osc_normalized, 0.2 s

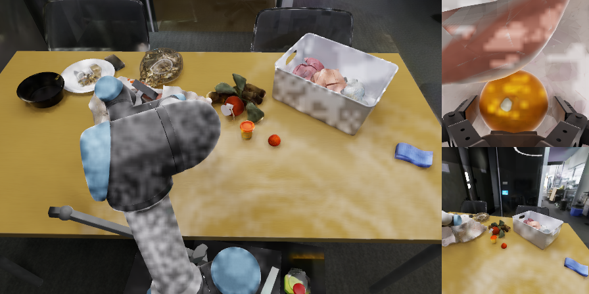R 511 376 37, 45 -16 -88, -47 -88 -8, 85. Camera -214 -2 852, 61 10 -78, 16 -99 -1

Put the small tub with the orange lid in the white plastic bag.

[-0.161, 0.049, 0.295, 0.000, 0.000, 0.000, -1.00]
